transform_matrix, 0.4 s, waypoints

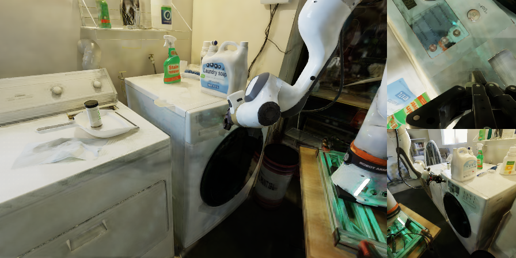R 518 -62 -46, 53 -72 -44, 11 58 -81, 0. Camera 332 720 312, 35 -80 -48, -91 -42 4
matrix: -0.843 0.107 0.528 0.518 -0.380 0.575 -0.724 -0.062 -0.381 -0.811 -0.444 -0.046; gripper: 0.000

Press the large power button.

matrix: -0.844 0.105 0.525 0.481 -0.374 0.586 -0.719 -0.073 -0.383 -0.804 -0.455 -0.062
